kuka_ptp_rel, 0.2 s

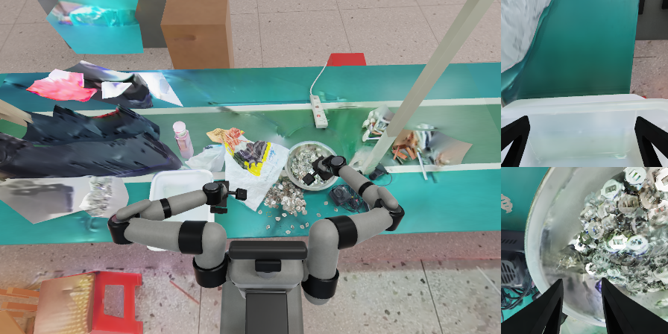R joints -48 55 -60 -91 -36 -4 -65, 470 -287 111, 10 -14 -99, 82 57 0, 32. L joints -55 72 -75 -142 -7 58 -58, 305 170 193, 1 -1 -100, -100 4 -1, 89. Camera -159 29 1352, 48 2 -88, 0 -100 -2

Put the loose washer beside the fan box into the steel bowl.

R: PTP_REL {A1 -1.20, A2 9.74, A3 -5.43, A4 -8.48, A5 -1.70, A6 -3.09, A7 5.62}
R: GRIP(33.2)
